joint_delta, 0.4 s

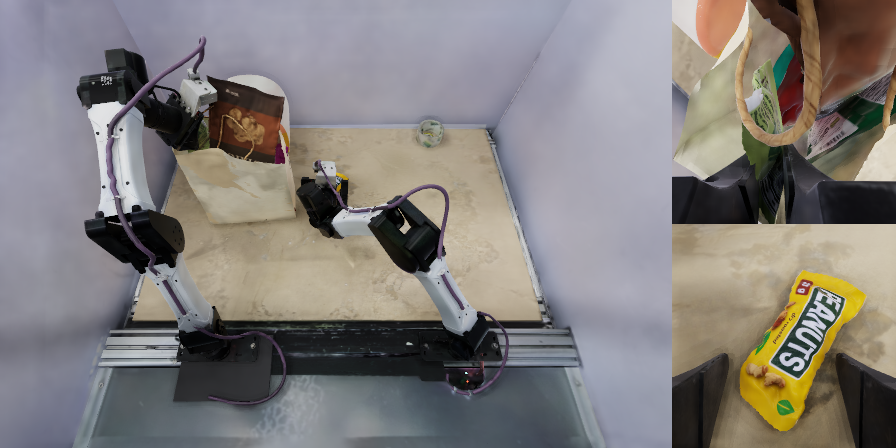R joints 48 136 87 18 48 24, 470 37 19, 93 -9 -36, -9 -100 1, 87. L joints 12 115 137 -83 24 54, 434 355 285, 50 -31 -81, -70 -69 -18, 14. Camera -108 12 857, 48 0 -88, 0 -100 0

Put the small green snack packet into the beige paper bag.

R500500502498500500499 L499503520466504484498
